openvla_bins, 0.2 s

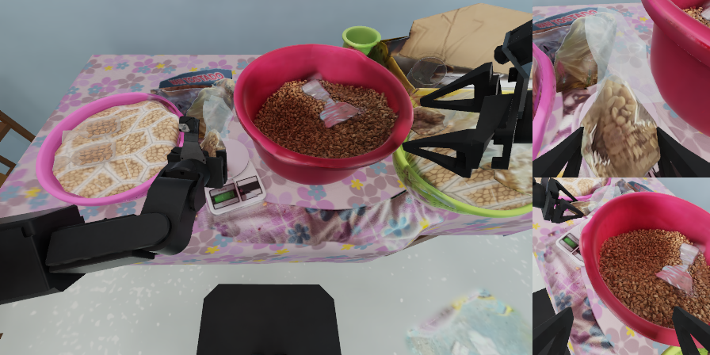R 222 -78 306, -65 -12 75, 50 -81 30, 85. L -126 -55 485, 9 -50 86, 99 9 -5, 58. Base. Camera 529, 1 -51 -86

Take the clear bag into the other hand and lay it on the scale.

128 128 128 128 128 128 219 134 126 149 134 124 120 136 128 128 128
